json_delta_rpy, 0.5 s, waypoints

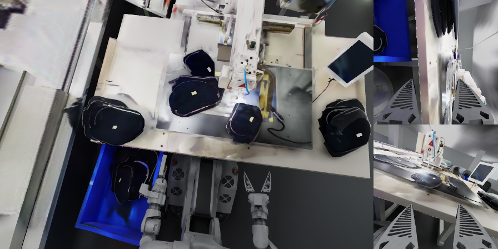R 373 -258 502, 94 1 -34, 13 -94 33, 119. L 363 258 499, 93 -1 -36, 36 -2 93, 119. Camera 289 110 1719, 24 5 -97, 15 -99 -1

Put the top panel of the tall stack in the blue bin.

{"left": {"position": {"x": 9.1, "y": 72.2, "z": -13.3}, "rotation": {"roll": -0.8, "pitch": -5.0, "yaw": 2.8}}}
